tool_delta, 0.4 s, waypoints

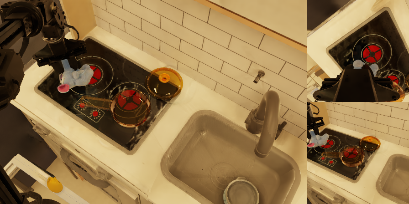R -180 530 384, 0 100 2, 93 -1 36, 14. Camera 601, 0 87 49, 100 0 0

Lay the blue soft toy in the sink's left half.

R379600496500499491486
